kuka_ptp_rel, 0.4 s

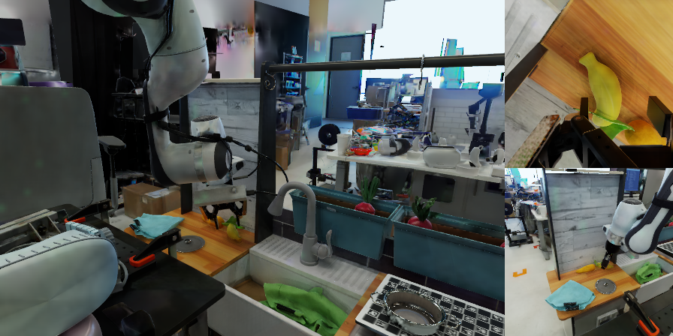R joints -15 61 10 -102 -49 178 -6, 645 22 43, 27 6 -96, -66 74 -14, 58. Camera 23 -598 459, 74 62 -26, 64 -77 0

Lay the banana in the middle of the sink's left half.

PTP_REL {A1 0.37, A2 0.58, A3 -0.43, A4 0.36, A5 -0.12, A6 0.44, A7 0.31}
GRIP(57.5)
